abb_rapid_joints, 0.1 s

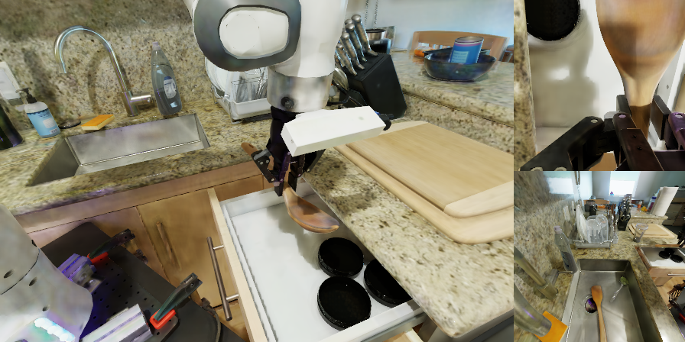R joints -13 -2 -23 -143 10 138 -102, 377 -244 234, 2 13 -99, -85 52 5, 25. Camera 44 -436 522, 66 51 -55, 57 -82 -7
MoveAbsJ [-12.7,-2.0,-22.8,-143.1,9.8,137.5,-102.3], vmax, fine, tool0;
g_MoveTo 25.0;

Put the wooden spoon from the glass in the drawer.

MoveAbsJ [-13.2,6.0,-23.7,-142.3,17.9,137.6,-110.0], vmax, fine, tool0;
g_MoveTo 0.0;
